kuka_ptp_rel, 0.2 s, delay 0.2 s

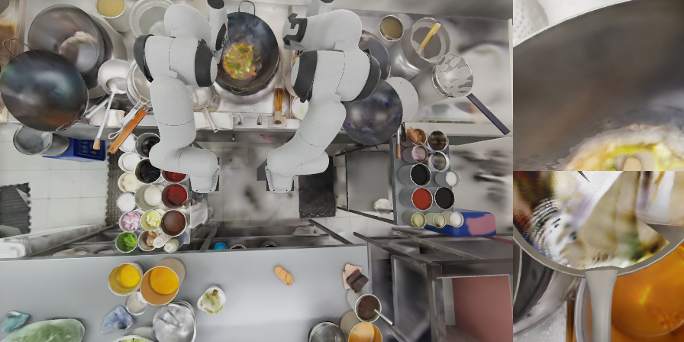R joints 0 21 -7 -114 4 138 36, 612 -303 240, 5 0 -100, -2 -100 0, 11. L joints -9 38 1 -101 8 143 -48, 666 135 149, 8 8 -99, 98 -21 6, 25. Camera -89 -3 1053, 7 -8 -99, 0 -100 8

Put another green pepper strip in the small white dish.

R: GRIP(0.0)
L: PTP_REL {A1 0.16, A2 0.06, A3 -0.23, A4 0.08, A5 0.13, A6 -0.21, A7 -0.05}
L: GRIP(26.2)
